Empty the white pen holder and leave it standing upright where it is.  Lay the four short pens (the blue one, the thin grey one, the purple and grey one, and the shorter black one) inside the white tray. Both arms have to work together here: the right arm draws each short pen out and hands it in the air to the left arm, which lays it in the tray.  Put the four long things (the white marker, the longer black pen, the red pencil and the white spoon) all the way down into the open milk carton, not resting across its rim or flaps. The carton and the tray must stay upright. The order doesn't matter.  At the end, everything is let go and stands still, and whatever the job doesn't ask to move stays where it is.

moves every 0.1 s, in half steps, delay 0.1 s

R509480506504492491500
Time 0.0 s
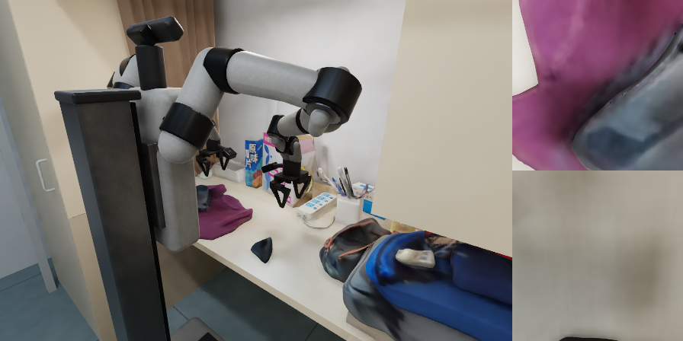C520 R528599445500600497567502574089e532510371 L458597508501600503436503423089e381511501

R517460511505484483500
R526432521509474471500
R533416526512468466500
R538414528511466463500e466432484
R542418530511466461500e463434485
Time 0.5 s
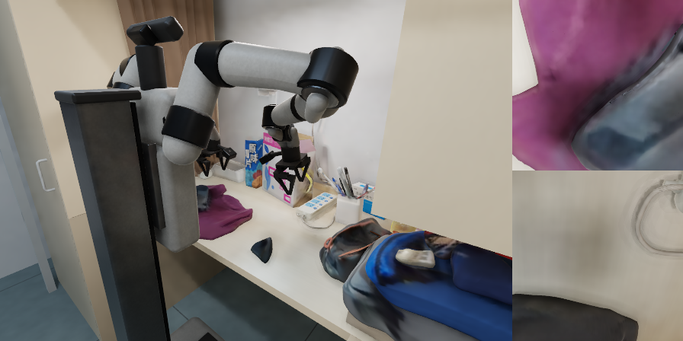C520 R532586449520598505550485585089e529502368 L458597508501600503436503423089e381511501

R554416541515466458500
R556418549517466459500
R547444534512472466500
R540456529509476471500
R529470520506484481500e484478498
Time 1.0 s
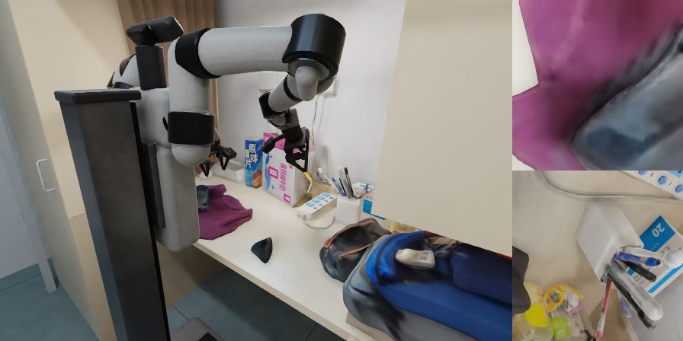C520 R542568458544586524516466593089e522492364 L458597508501600503436503423089e381511501

R521478511505490487500e486478503
R511486511503494493500
R502492512
R504500506
R506502502
